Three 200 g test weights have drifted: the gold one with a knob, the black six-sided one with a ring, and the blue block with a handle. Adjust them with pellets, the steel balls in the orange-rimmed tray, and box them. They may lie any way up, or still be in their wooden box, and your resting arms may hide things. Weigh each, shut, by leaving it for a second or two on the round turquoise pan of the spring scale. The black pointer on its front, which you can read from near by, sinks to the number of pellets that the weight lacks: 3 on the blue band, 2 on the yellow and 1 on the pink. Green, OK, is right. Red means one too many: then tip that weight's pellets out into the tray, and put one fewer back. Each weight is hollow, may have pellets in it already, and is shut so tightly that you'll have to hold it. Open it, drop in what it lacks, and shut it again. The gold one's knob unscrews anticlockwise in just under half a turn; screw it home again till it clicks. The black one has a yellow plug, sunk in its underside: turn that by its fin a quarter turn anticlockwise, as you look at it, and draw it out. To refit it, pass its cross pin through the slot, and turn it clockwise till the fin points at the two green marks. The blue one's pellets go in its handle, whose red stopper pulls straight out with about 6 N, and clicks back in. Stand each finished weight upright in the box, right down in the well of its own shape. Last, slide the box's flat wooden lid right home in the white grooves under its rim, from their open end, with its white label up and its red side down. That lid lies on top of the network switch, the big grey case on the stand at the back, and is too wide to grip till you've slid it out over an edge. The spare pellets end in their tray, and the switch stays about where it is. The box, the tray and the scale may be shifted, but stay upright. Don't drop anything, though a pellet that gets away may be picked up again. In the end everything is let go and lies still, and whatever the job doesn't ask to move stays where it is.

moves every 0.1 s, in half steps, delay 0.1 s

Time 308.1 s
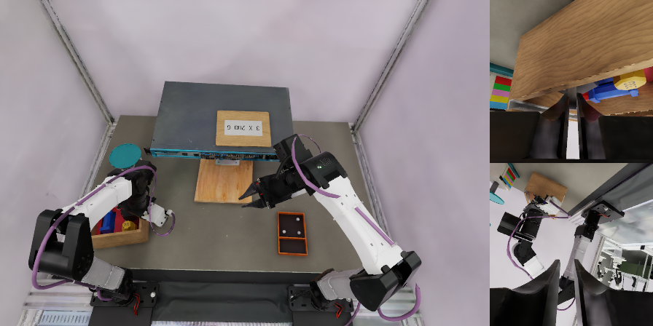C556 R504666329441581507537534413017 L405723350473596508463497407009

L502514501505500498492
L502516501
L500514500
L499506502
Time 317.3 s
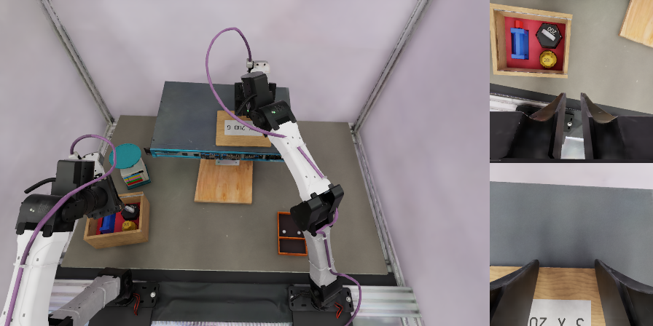C556 R510657413495548588600502505070 L416675330498582558595484526019

R499514518501506503500
R497520517
R497526517497506501500
R497530517497504501500
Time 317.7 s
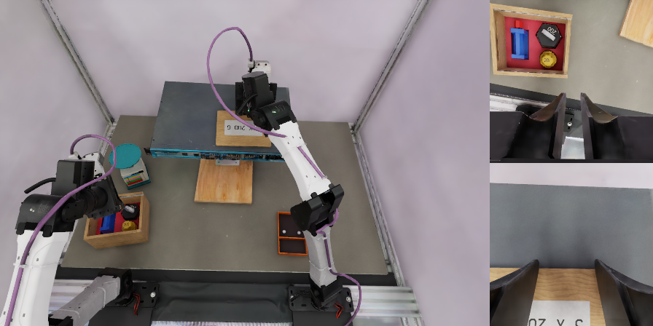C556 R510657414495548588600503504070 L416675330498582558595484526019

R497522514
R498516512
R495510513
R496508511
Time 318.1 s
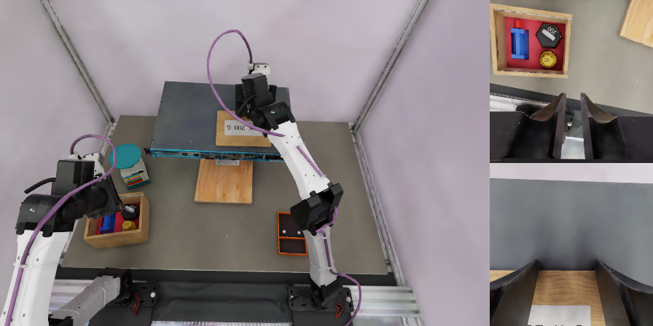C556 R511659414496549587600502503070 L416675330498582558595484526019

R496508511
R496508511
R496506511
R496508511
R498506508
R498506503
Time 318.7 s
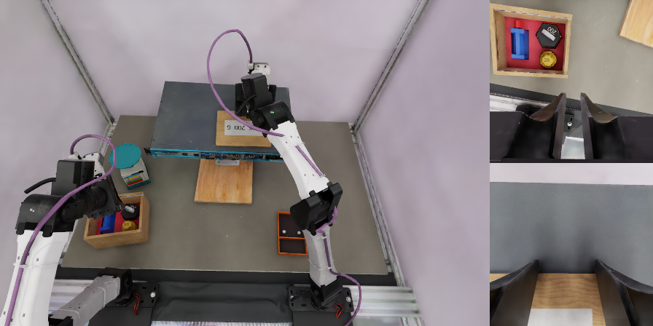C556 R510659415496548587600504503070 L416675330498582558595484526019

R499508502
R500508500
R501508498
R499508497
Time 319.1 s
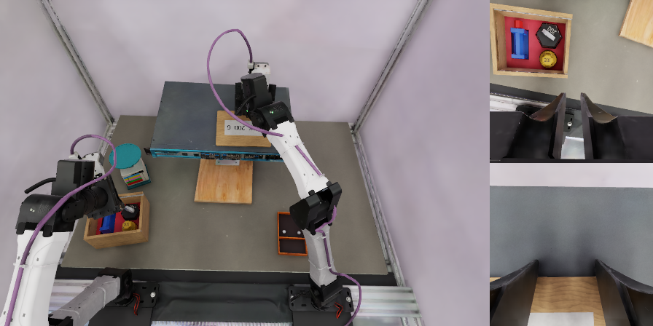C556 R510659416496547588600504502070 L416675330498582558595484526019

R500508496
R500508496
R500508496
R502508488497502498500
R504510477497506498500
R506510469496508500500
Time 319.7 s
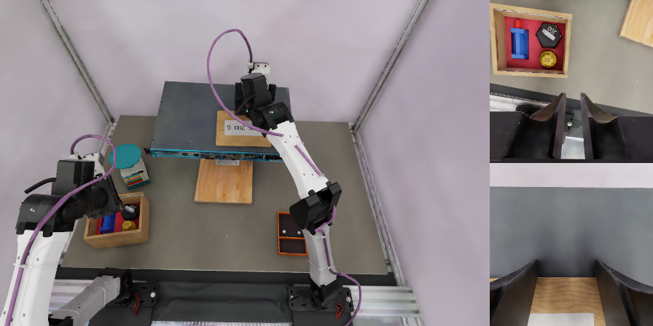C556 R510659416497547588600504502070 L416675330498582558595484526019

R509510459494512499500
R511512451492512498500
R508512448492512498500
R507512442492512498500
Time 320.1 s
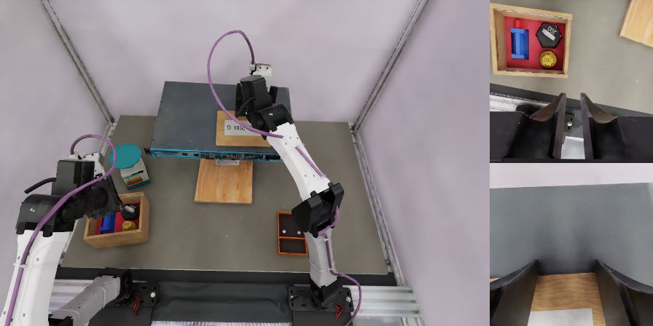C556 R511659415501546589600505496070 L416675330498582558595484526019

R507512442492510498500
R505514441491510500500
R505514441491510500500
R503516440489510499500
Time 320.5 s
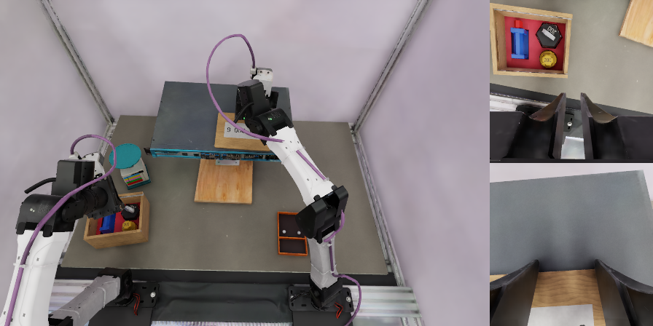C556 R512659410506546589599505491070 L416675330498582558595484526019

R503516440489510499500
R503518437489510499500
R504518436489508499500
R502518435488508498500
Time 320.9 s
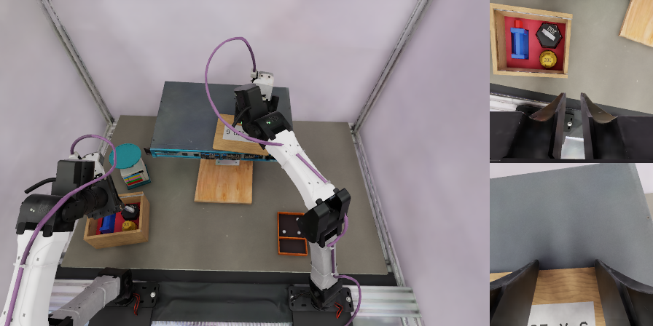C556 R512659406510545589599506485070 L416675330498582558595484526019

R502520435489508496500
R502520439489508496500
R503520440489506496500
R503520445488506498500
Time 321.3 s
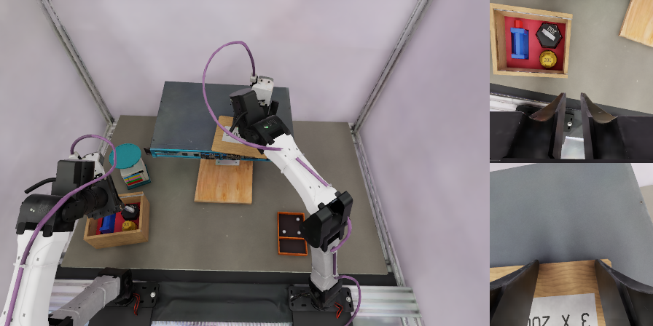C556 R512659401515545588598507480070 L416675330498582558595484526019

R504520447489506496500
R505520446489504496500
R505520446489504496500
R505520450489502496500
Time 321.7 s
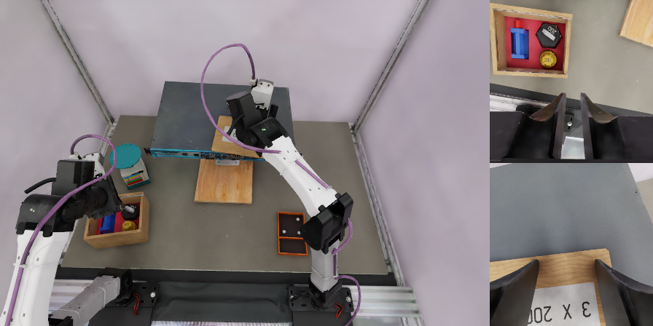C556 R512659398518545587597507476070 L416675330498582558595484526019

R505520457489500496500
R504518463489498496500
R503520465487498495500
R503518465487496495500
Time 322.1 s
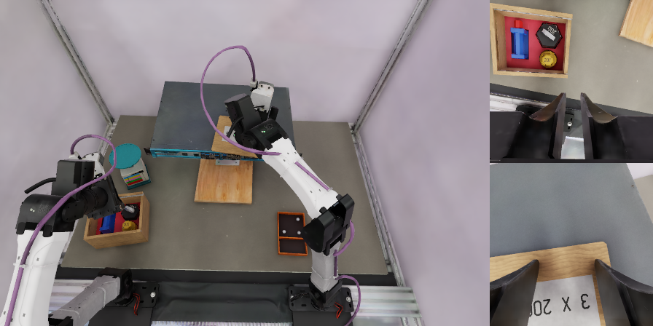C556 R512659397519546587596508475070 L416675330498582558595484526019

R503520465488496493500
R502518467488496493500
R503520465488496493500
R503520465488496493500
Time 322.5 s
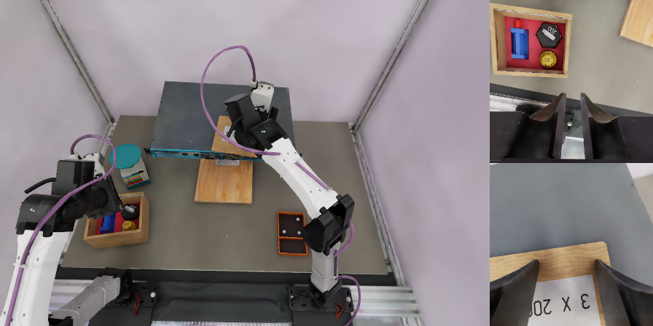C556 R512659397519546587596508474070 L416675330498582558595484526019

R504520468488496493500
R503518474489496496500
R502518476489496496500
R502518476489496496500
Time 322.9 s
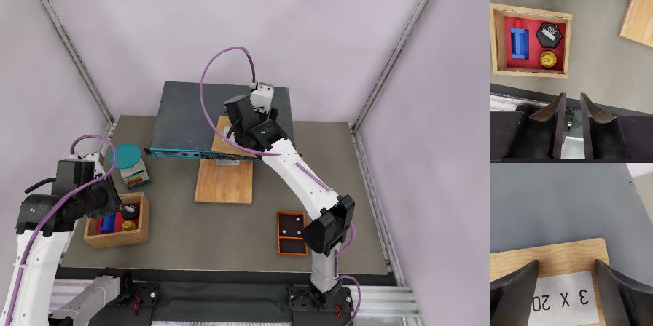C556 R512660396520546587596507474070 L416675330498582558595484526019

R503512483493498496500
R502508492495498497500
R501504498498498499500
R502500505500500500500
R503492511
R503484515
R500470525498494499500
R499456534498488499500
R504458539500486500500
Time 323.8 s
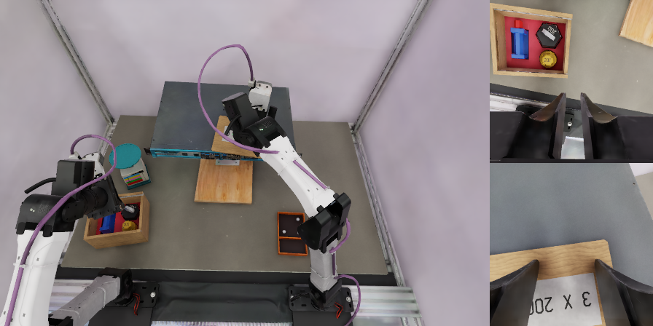C556 R511659397519548586597506475070 L416675330498582558595484526019

R509464533501484498500
R508474523501484498500
R502474522503484499500
R498470524504486500500
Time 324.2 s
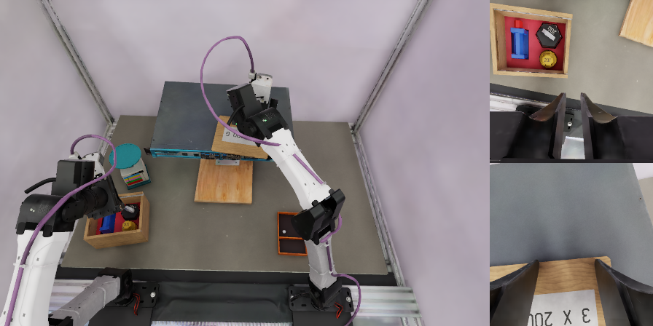C556 R512659402515551584598504480070 L416675330498582558595484526019

R499468527507486499500
R502468526507488499500
R503468520509490500500
R505466516508494502500
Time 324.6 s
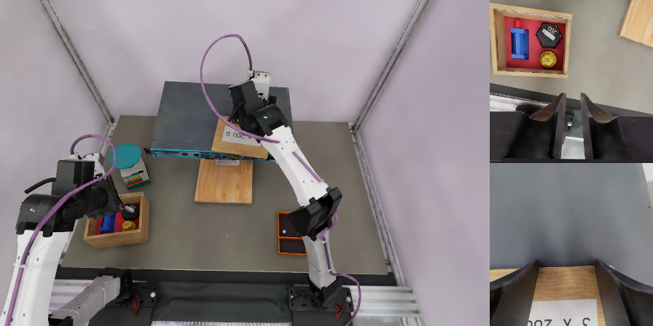C556 R511660404511553584599502485070 L416675330498582558595484526019

R503466511510496503500
R503464511511496504500
R504464509511498504500
R504464509512498502500
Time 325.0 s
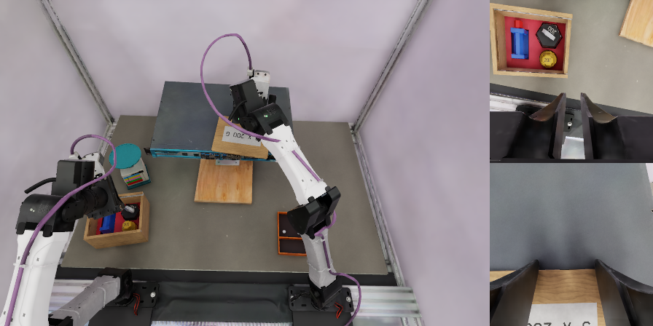C556 R511660405510554584599502487070 L416675330498582558595484526019

R505464507511498504500
R503466506511498504500
R503470504509500505500
R503474499507500504500
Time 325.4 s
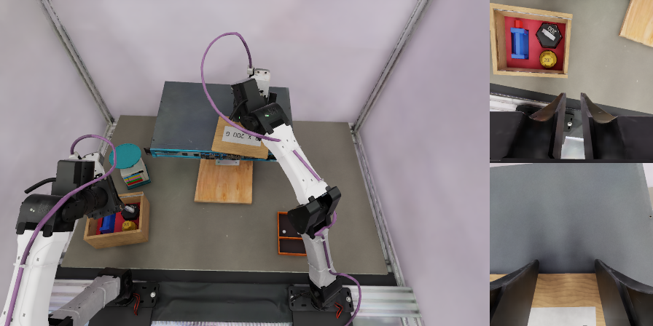C556 R511659406510552585599502488070 L416675330498582558595484526019

R503478495
R503480495
R503484495
R501492498
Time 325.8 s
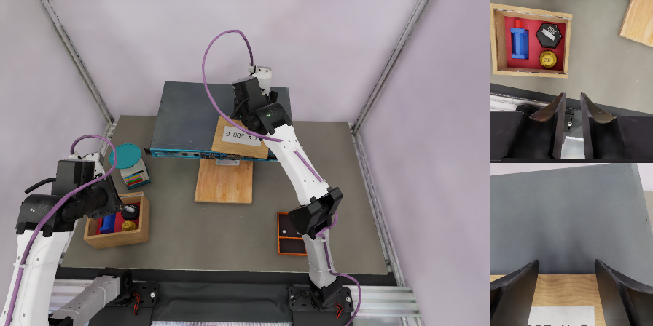C556 R512656406509550586599503488070 L416675330498582558595484526019

hold
R497506501
R497506501
R497508501
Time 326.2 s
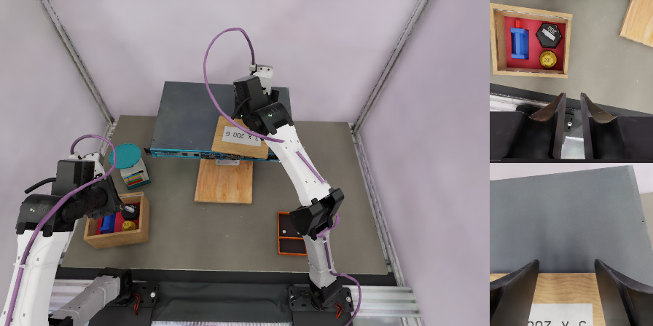C556 R512655406509549587599504488070 L416675330498582558595484526019

R497508501
R497508501
R497508501
R497508501
R497510501
R497510501
R499510502
R499510502
R499518502494500499500
R497526501491500500500
R496532503489500499500
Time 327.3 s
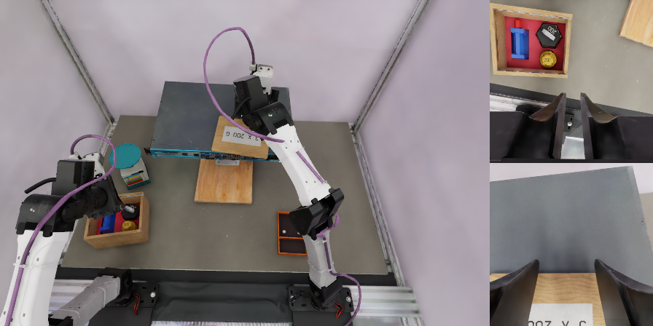C556 R512655406508549587599504488070 L416675330498582558595484526019

R499530502491500500500
R500526500490500501500
R500524500490500501500
R502528501490500501500
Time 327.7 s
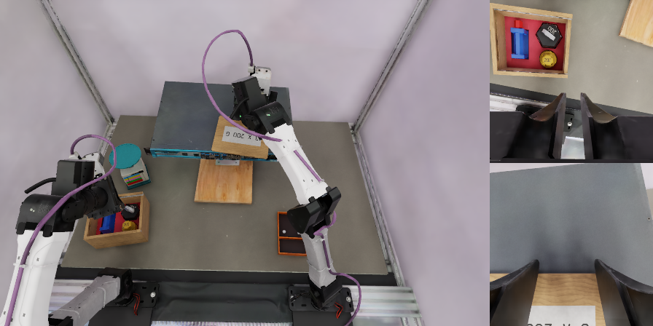C556 R511657406508552585599503488070 L416675330498582558595484526019

R503532502488500500500
R504528500490502501500
R506524501491502500500
R503518502495502502500
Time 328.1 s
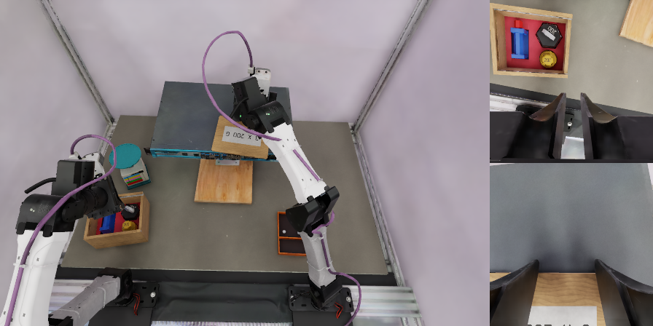C556 R511659406508555583599503489070 L416675330498582558595484526019

R503512502
R504510500
R506510501
R506510501
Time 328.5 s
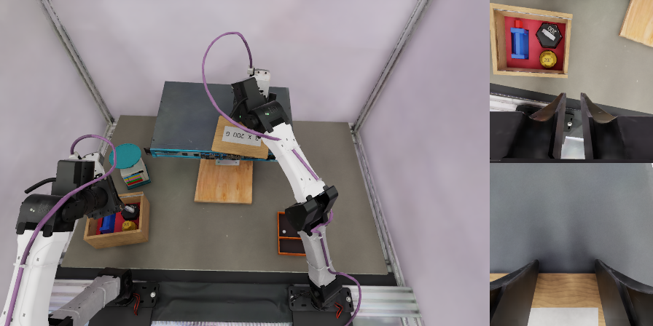C556 R511660406508555583599504488070 L416675330498582558595484526019

R505508498
R504510497
R504510497
R504510497
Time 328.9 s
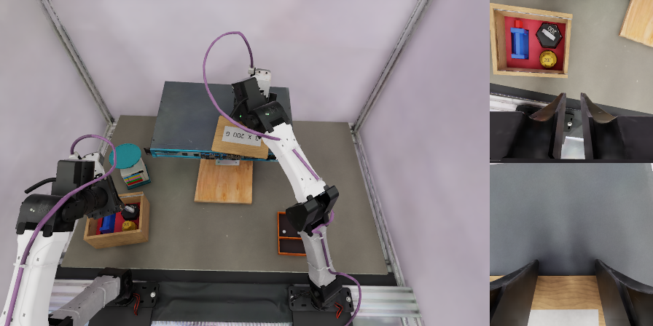C556 R511660407508555583599505488070 L416675330498582558595484526019

R505510487494502499500
R505510478494506499500
R504510468495508497500
R503512461495510497500
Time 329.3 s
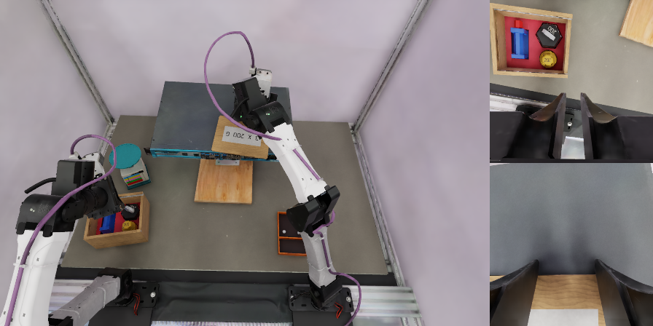C556 R511660406508555583599506487070 L416675330498582558595484526019

R502512455495512497500
R499512456496512495500
R494512453496512495500
R490514451494512494500
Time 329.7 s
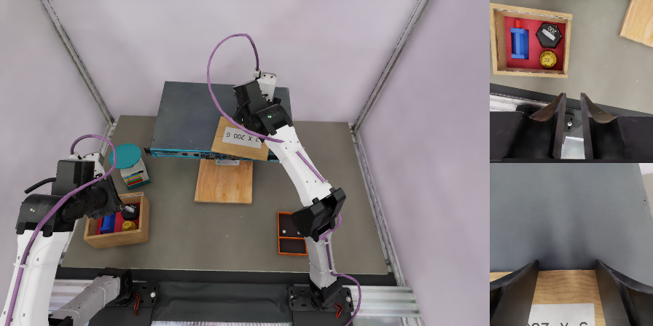C556 R513660403512555583598507481070 L416675330498582558595484526019

R490516451493510496500
R489516453493508496500
R491516454491506495500
R488518455491506495500
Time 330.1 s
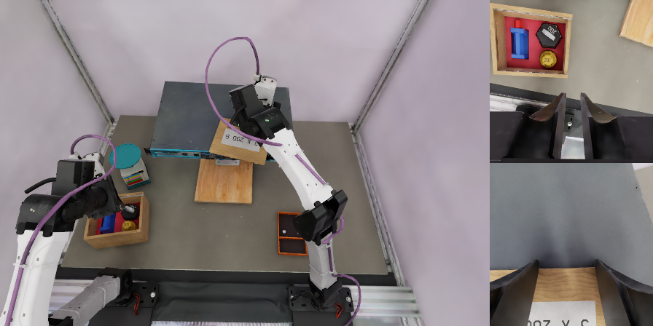C556 R513660399517554583597508475070 L416675330498582558595484526019

R489518457490504492500
R488518455490504492500
R489520457490502494500
R489520462490500494500
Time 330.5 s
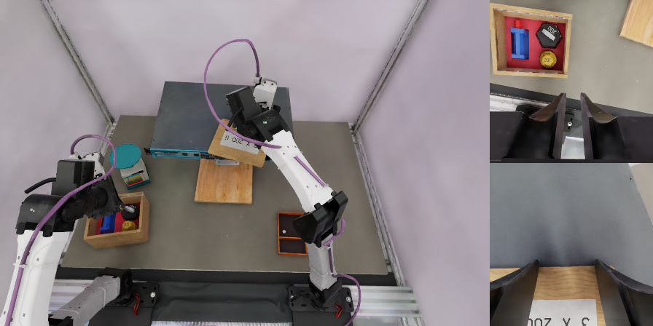C556 R513660397520554582595508471070 L416675330498582558595484526019

R491520467490498494500
R490520472489496491500
R489520474489496491500
R489520474489496491500
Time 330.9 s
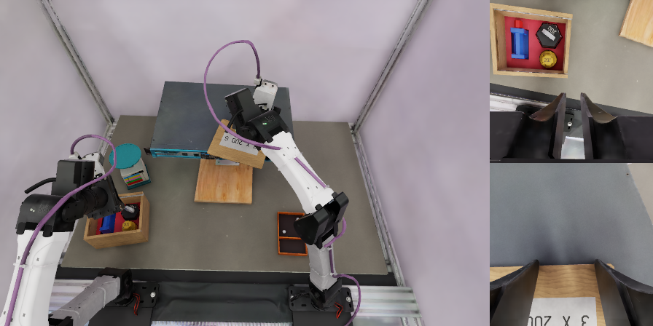C556 R513660395521554582595509470070 L416675330498582558595484526019

R490518476490496492500
R491518479490496494500
R491516483491496495500
R493514487493496496500
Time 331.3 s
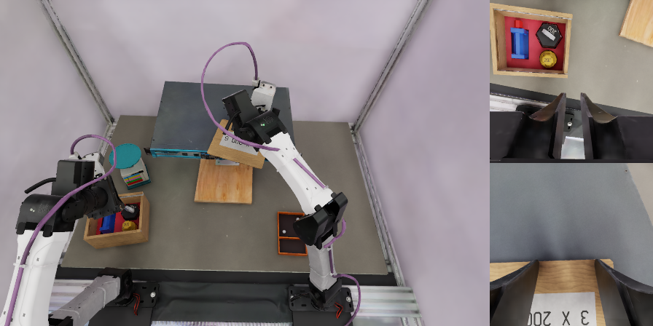C556 R513660394522554581595507469070 L416675330498582558595484526019

R494514490492496498500
R493514492492496498500
R493514492492496498500
R496510495494496499500
R498506499496498500500
R498504503498500499500
R501502507500500500500
R500496512
R500494512
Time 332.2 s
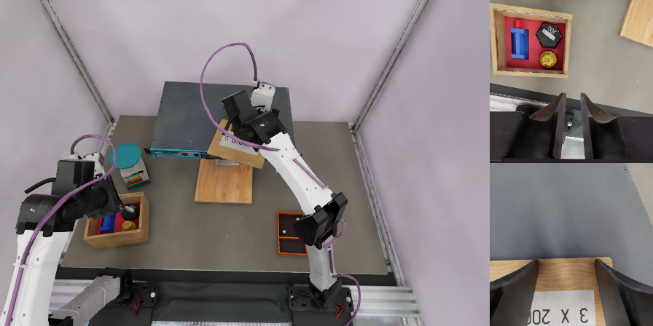C556 R513660393523554581595506470070 L416675330498582558595484526019

R505480507
R509466505
R514450492
R520434481508500502500
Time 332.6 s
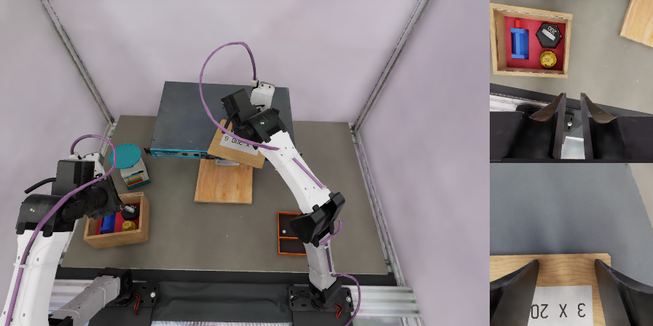C556 R513660392522558579596503471070 L416675330498582558595484526019

R507440454511482501500
R490452428513462501500
R471462404513442501500
R453444399519428506500
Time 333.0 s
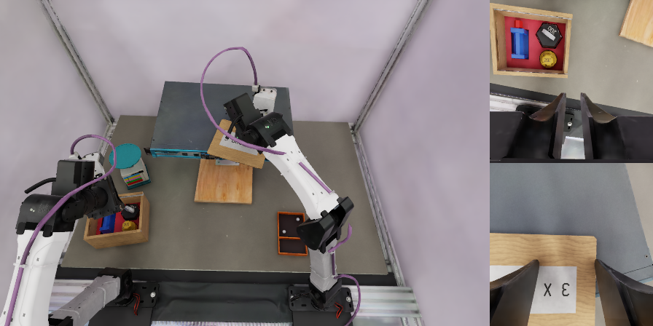C556 R515660382518561577598498478070 L416675330498582558595484526019

R442446422521430507500
R441454446523436508500
R446456470521448507500
R453458481521458507500
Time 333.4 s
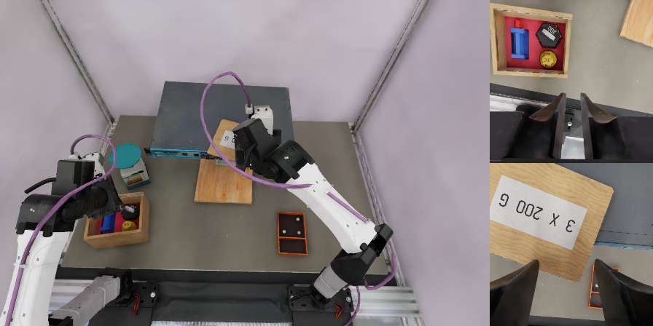C556 R511660364493563577599497511070 L416675330498582558595484526019

R462450502522472510500
R472450514523484513500
R478446522523492513500
R484448525523496513500
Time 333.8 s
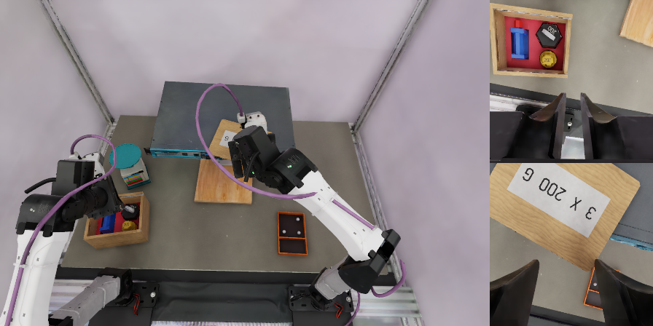C556 R508661360483564575597496525070 L416675330498582558595484526019

R486446524523498513500
R486446524522498514500
R486450524522500514500
R488456521518500512500
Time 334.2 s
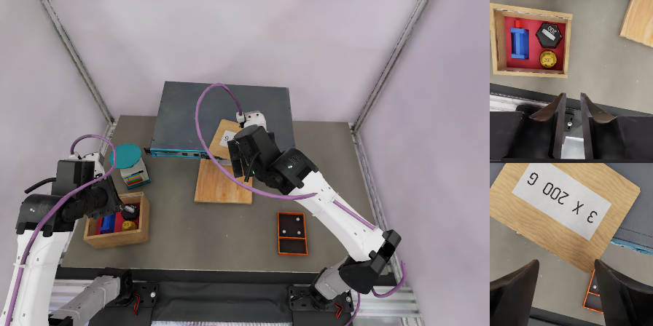C556 R507659360481562576596496527070 L416675330498582558595484526019

R490466517515502510500
R492480514510502508500
R496488511504504505500
R499494506
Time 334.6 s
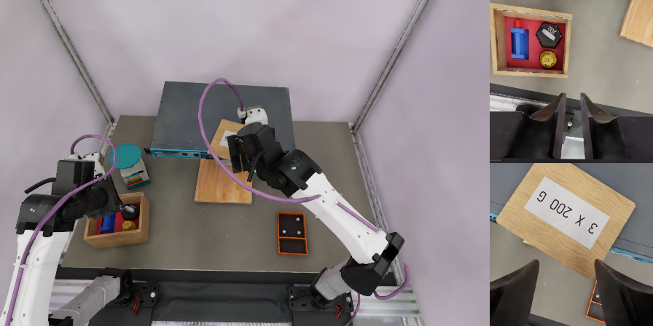C556 R506655362478556580596499527070 L416675330498582558595484526019

R503498504
hold
hold
hold
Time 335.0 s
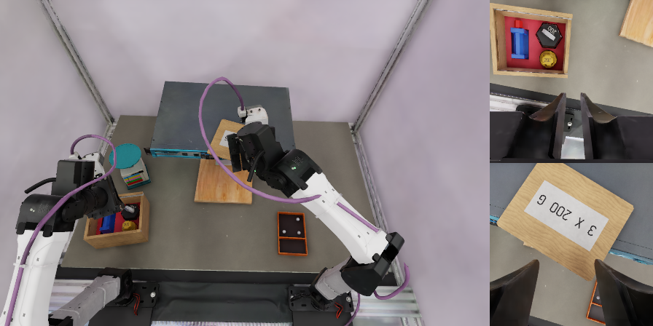C556 R506654362478555581596499527070 L416675330498582558595484526019

hold
R500504500
R500508500
R501510498
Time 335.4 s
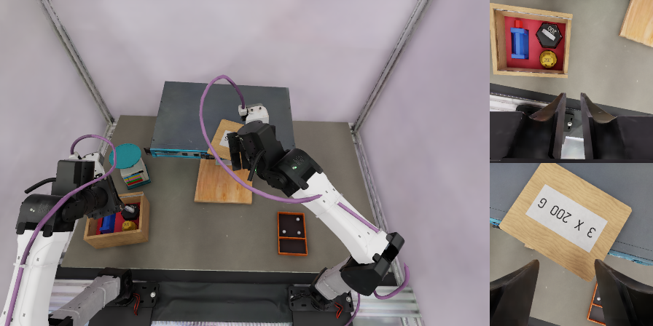C556 R506653363478554581597500526070 L416675330498582558595484526019

R501508498
R502504497
hold
hold
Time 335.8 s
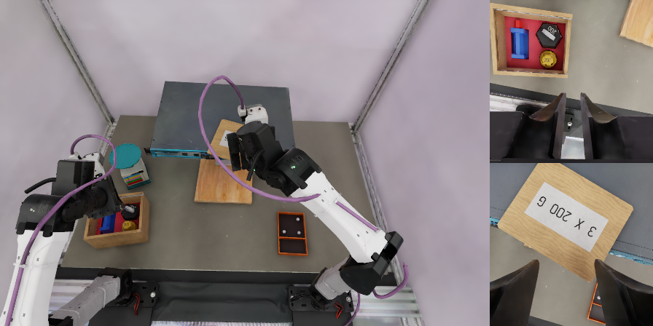C556 R506654363479555581597499526070 L416675330498582558595484526019

hold
hold
hold
R505492487512484495464
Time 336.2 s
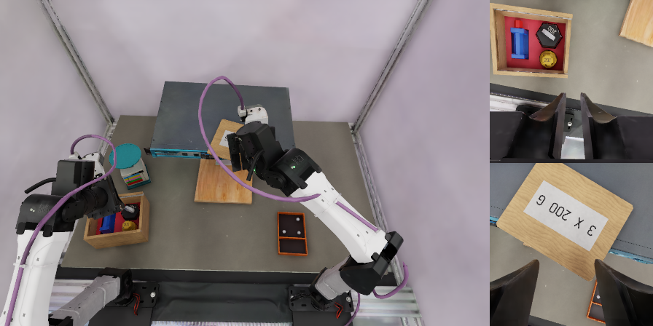C556 R506654363479556580597499526070 L416675330498582558595484526019

R513484473523472488464
R522480457535456483473
R524468449545446481500
R520468452554438482500
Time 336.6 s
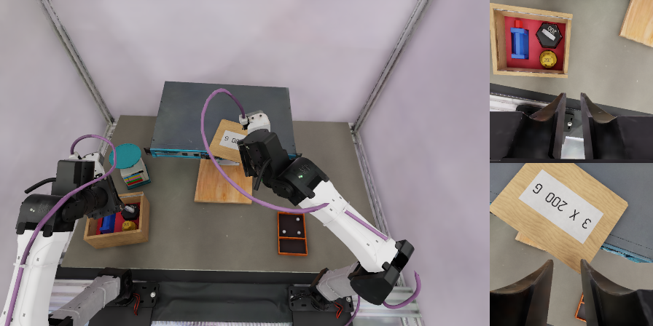C556 R510655359475552582593491534034 L416675330498582558595484526019

R514476458559434480500
R510496465562432475500
R508506470565432474500
R510510478567434473500
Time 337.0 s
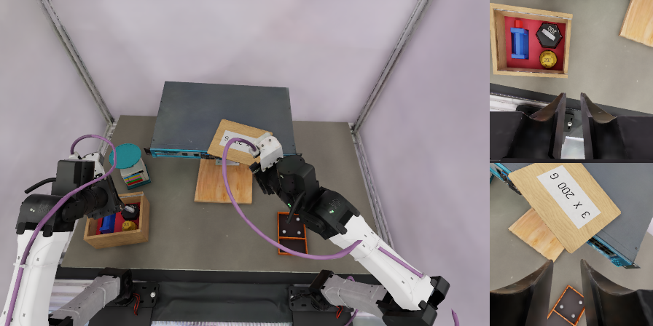C556 R516654350456536582579472554034 L416675330498582558595484526019

R509510480572434474500
R507508483574434474500
R505510482576434474500
R502512488577434472500
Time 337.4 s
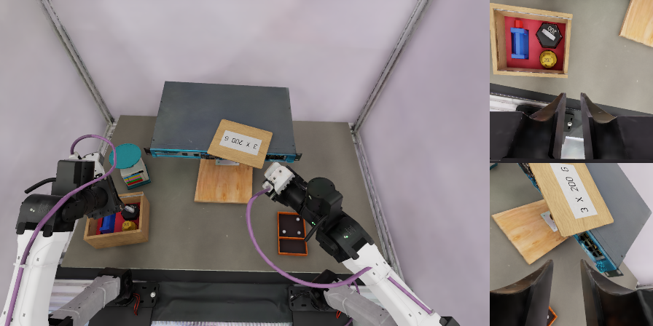C556 R524660347441521578560447559034 L416675330498582558595484526019

R499512490580432471500
R489510499581430469500
R484514500581430469500
R472504501583430470500
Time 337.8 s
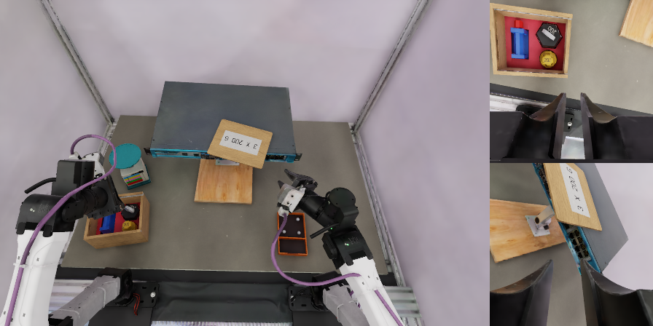C556 R530664350428508569540423550034 L416675330498582558595484526019

R466504504582430472500
R460496505580436476500
R459492505579440477500
R456488501574448482500
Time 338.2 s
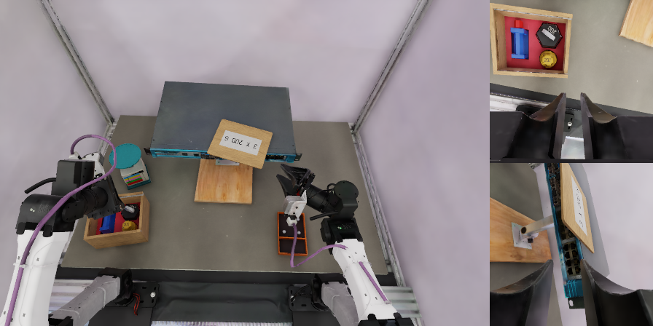C556 R528667356413500550519407533034 L416675330498582558595484526019

R460486498570454481500
R461482497565460486500
R462480499562464487500
R471476495550474491500
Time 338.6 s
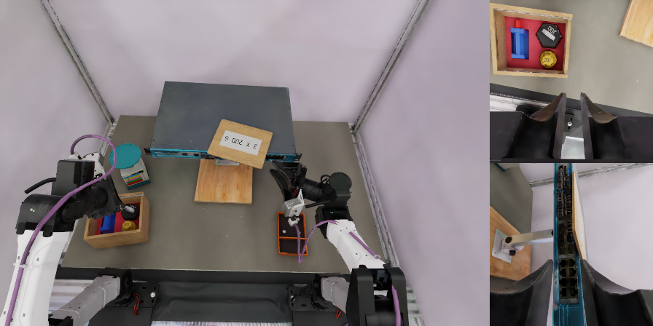C556 R523669360405496532508401511034 L416675330498582558595484526019

R479478488537482495500
R487482479524486497500
R488486480515490497500
R490496485508490498500
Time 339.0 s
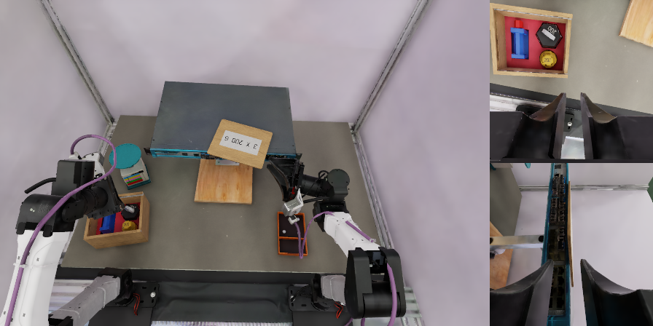C556 R521666360403494525505400496034 L416675330498582558595484526019

R491500488505492498500
R492500489504494497500
R495500493
R499502497
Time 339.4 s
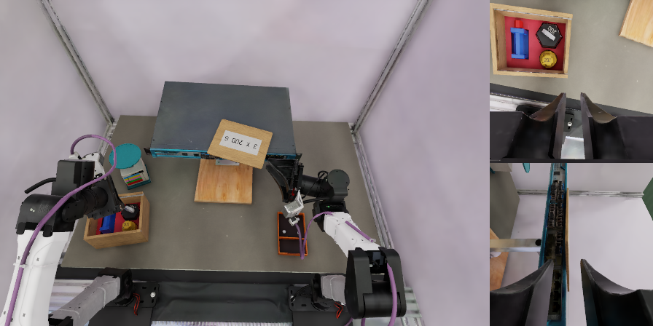C556 R520666359403494522505400493034 L416675330498582558595484526019

hold
hold
hold
hold
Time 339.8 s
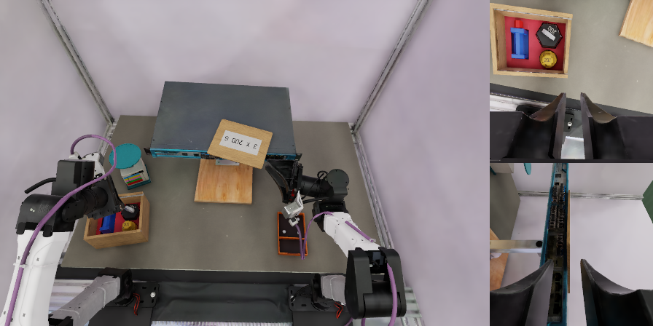C556 R520666358402494521504400493034 L416675330498582558595484526019

R489498503
R477500505
R466500508
R464502515
